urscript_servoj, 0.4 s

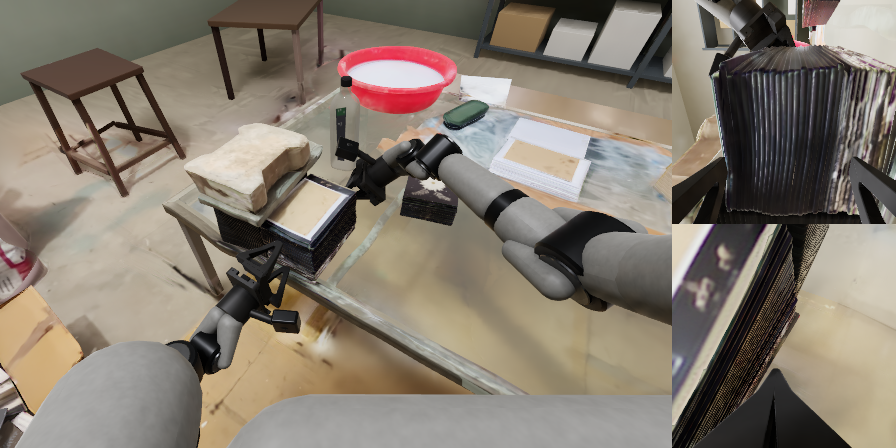R joints -36 4 -27 -61 -12 16 -67, 632 44 71, 7 71 -70, 100 -10 0, 0. L joints 35 26 13 -122 -75 -38 13, 451 167 74, 84 -54 7, 6 -4 -100, 78. Torso joints 241. Base. Camera 65 60 561, 70 0 -71, 0 -100 0
servoj([-0.6316, 0.0782, -0.4698, -1.0729, -0.2138, 0.2825, -1.1623]) # right
rq_move(255) # right
servoj([0.6155, 0.4618, 0.2339, -2.1303, -1.3032, -0.6606, 0.2259]) # left
rq_move(35) # left
set_torso([0.241])
set_base([0.000, 0.000, 0.0000])

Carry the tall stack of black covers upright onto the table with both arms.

servoj([-0.6088, 0.0880, -0.4944, -1.1351, -0.1981, 0.3143, -1.1315]) # right
servoj([0.5847, 0.3913, 0.2305, -2.1066, -1.3451, -0.6924, 0.2008]) # left
rq_move(36) # left
set_base([0.000, 0.000, -0.0004])
